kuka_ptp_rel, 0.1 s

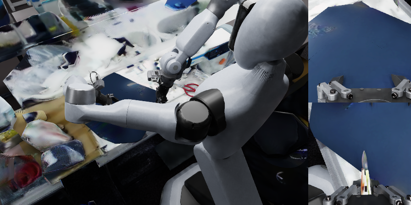R joints -124 -87 80 109 134 -33 15, 342 92 70, 8 19 -98, 92 -39 1, 16. L joints 151 44 -81 -62 -47 -30 65, 474 233 10, -23 -57 -79, -92 40 -1, 90. Camera -267 528 1046, 52 -35 -78, -56 -83 0

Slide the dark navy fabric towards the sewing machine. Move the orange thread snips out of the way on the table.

R: PTP_REL {A1 0.23, A2 4.35, A3 -0.97, A4 4.07, A5 -0.88, A6 1.06, A7 1.81}
R: GRIP(0.0)
L: PTP_REL {A1 -0.73, A2 -1.75, A3 0.32, A4 -2.99, A5 0.05, A6 3.06, A7 -2.45}
